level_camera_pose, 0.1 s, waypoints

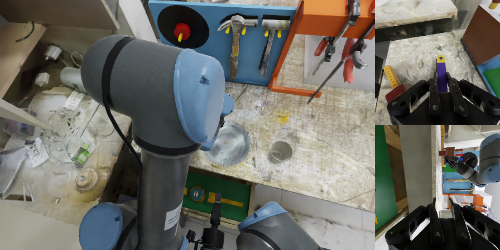R 1 852 60, 18 14 97, 3 -99 14, 36. L -129 842 409, -54 80 27, 45 0 89, 28. Camera 1296, -13 91 39, 99 14 0
R500713265518514597503401514036 L468711352446580527545500589028

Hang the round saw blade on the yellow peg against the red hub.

R500713265518514597504401514035 L487706353468581548582499557001
